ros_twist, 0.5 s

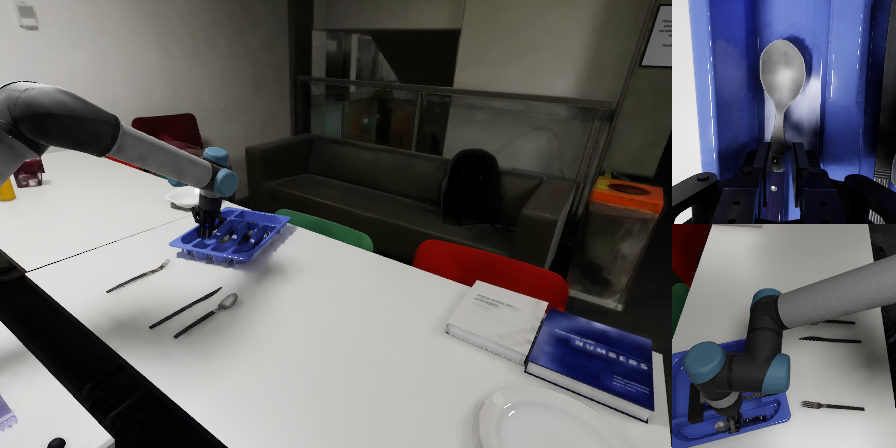R 742 203 28, -8 25 -97, 29 -92 -26, 14. Camera 10 -835 616, 75 51 -41, 57 -82 3

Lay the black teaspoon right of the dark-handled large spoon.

twist: {linear: {x: 0.000, y: -0.003, z: 0.006}, angular: {x: -0.04, y: -0.01, z: 0.00}}
gripper: {position: 0.013}
